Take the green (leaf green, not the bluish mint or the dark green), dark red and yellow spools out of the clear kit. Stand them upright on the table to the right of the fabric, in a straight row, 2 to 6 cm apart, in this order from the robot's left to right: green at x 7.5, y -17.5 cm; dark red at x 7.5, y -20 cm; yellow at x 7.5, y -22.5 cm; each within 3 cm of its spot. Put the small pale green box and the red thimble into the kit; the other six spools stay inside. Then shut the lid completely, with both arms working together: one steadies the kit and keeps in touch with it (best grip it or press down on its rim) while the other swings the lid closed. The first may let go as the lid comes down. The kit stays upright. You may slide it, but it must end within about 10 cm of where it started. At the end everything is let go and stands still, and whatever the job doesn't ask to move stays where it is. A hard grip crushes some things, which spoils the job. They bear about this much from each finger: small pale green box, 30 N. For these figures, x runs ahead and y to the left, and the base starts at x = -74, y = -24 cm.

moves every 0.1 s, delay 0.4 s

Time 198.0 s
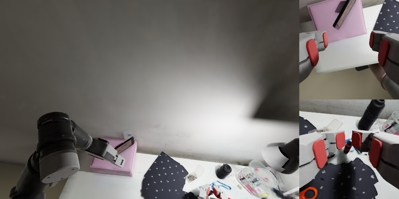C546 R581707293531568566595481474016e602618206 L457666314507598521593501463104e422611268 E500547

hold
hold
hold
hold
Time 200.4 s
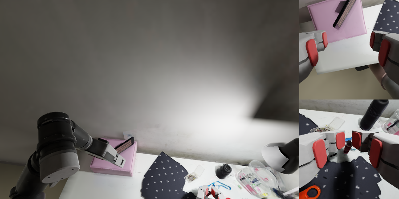C546 R579709293531568566595481474016e600618206 L457666314507598521593501463105e422611268 E500547

hold
hold
hold
hold
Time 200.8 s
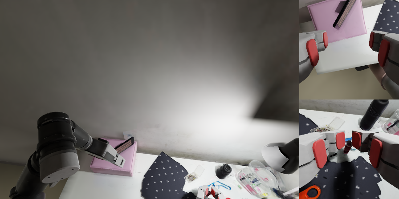C546 R579709293531568566595481474016e600618206 L457666314507598521593501463104e422611268 E500547

hold
hold
hold
hold
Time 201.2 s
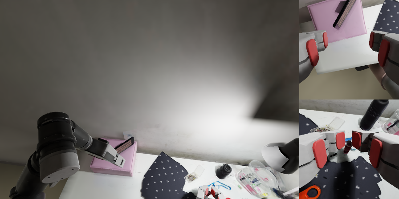C546 R579709293531568566595481474016e600618206 L457666314507598521593501463105e422611268 E500547

hold
hold
hold
hold
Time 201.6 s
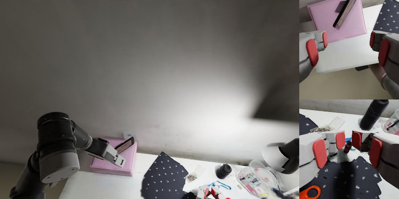C546 R579709293531568566595481474016e600618206 L457666314507598521593501463105e422611268 E500547

hold
hold
hold
hold
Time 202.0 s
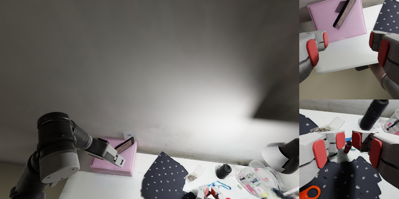C546 R579709293531568566595481474016e600618206 L457666314507598521593501463105e422611268 E500547

hold
hold
hold
hold
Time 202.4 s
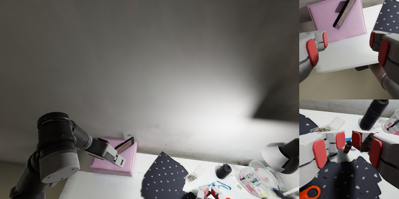C546 R579709293531568566595481474016e600618206 L457666314507598521593501463106e422611268 E500547

hold
hold
hold
hold
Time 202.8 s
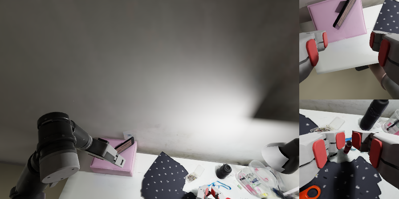C546 R579709293531568566595481474016e600618206 L457666314507598521593501463105e422611268 E500547

hold
hold
hold
hold
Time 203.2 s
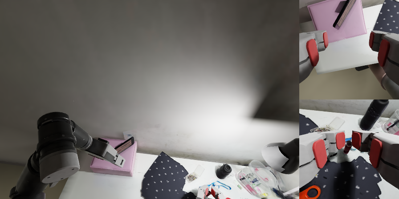C546 R579709293531568566595481474016e600618206 L457666314507598521593501463105e422611268 E500547

hold
hold
hold
hold
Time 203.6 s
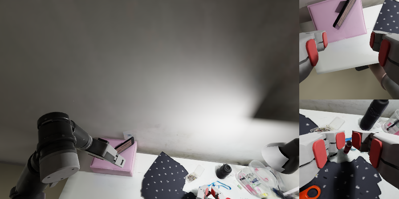C546 R579709293531568566595481474016e600618206 L457666314507598521593501463105e422611268 E500547

hold
hold
hold
hold
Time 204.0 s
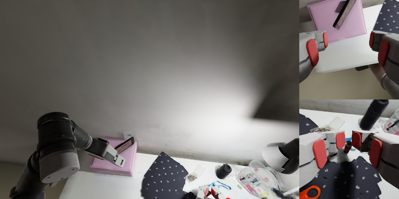C546 R579709293531568566595481474016e600618206 L457666314507598521593501463104e422611268 E500547

hold
hold
hold
hold
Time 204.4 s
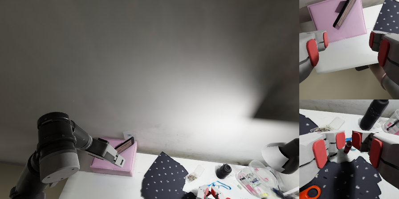C546 R579709293531568566595481474016e600618206 L457666314507598521593501463105e422611268 E500547

hold
hold
hold
hold
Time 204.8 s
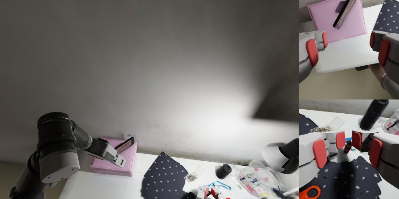C546 R579709293531568566595481474016e600618206 L457666314507598521593501463105e422611268 E500547

hold
hold
hold
hold
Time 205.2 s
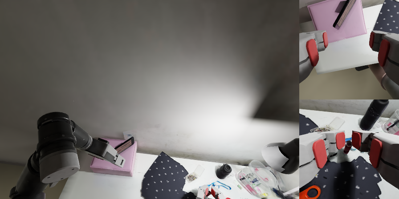C546 R579709293531568566595481474016e600618206 L457666314507598521593501463104e422611268 E500547

hold
hold
hold
hold
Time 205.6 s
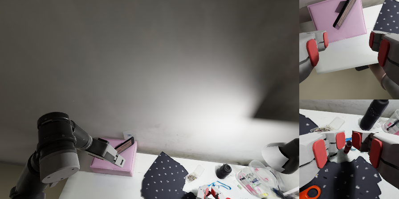C546 R579709293531568566595481474016e600618206 L457666314507598521593501463105e422611268 E500547

hold
hold
hold
hold
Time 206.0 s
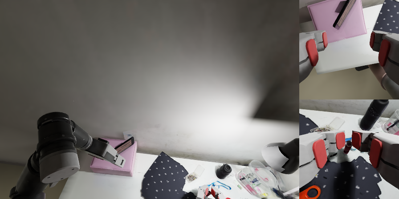C546 R579709293531568566595481474016e600618206 L457666314507598521593501463105e422611268 E500547

hold
hold
hold
hold
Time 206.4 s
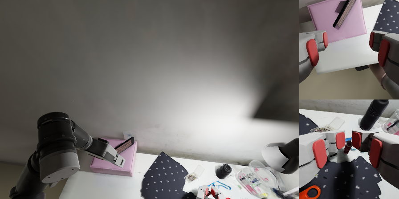C546 R579709293531568566595481474016e600618206 L457666314507598521593501463104e422611268 E500547

hold
hold
hold
hold
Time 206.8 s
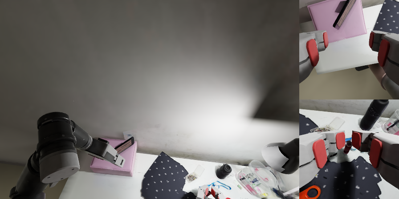C546 R579709293531568566595481474016e600618206 L457666314507598521593501463105e422611268 E500547

hold
hold
hold
hold
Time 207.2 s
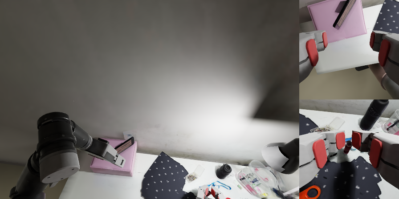C546 R579709293531568566595481474016e600618206 L457666314507598521593501463105e422611268 E500547

hold
hold
hold
hold
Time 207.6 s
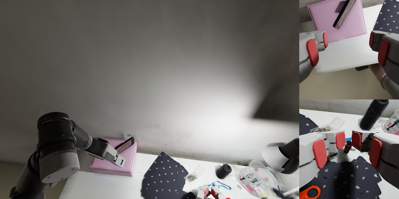C546 R579709293531568566595481474016e600618206 L457666314507598521593501463104e422611268 E500547

hold
hold
hold
hold
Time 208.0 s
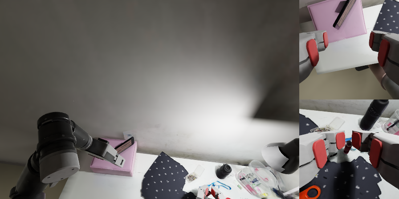C546 R579709293531568566595481474016e600618206 L457666314507598521593501463105e422611268 E500547

hold
hold
hold
hold
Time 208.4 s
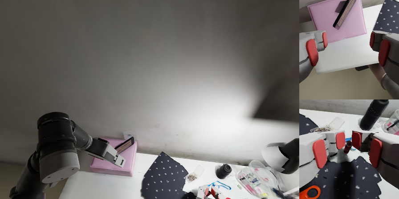C546 R579709293531568566595481474016e600618206 L457666314507598521593501463105e422611268 E500547

hold
hold
hold
hold
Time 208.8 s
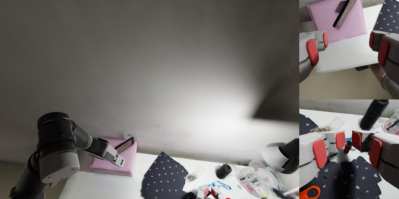C546 R579709293531568566595481474016e600618206 L457666314507598521593501463104e422611268 E500547

hold
hold
hold
hold
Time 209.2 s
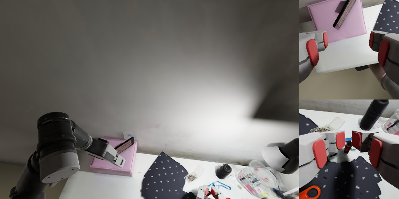C546 R579709293531568566595481474016e600618206 L457666314507598521593501463105e422611268 E500547

hold
hold
hold
hold
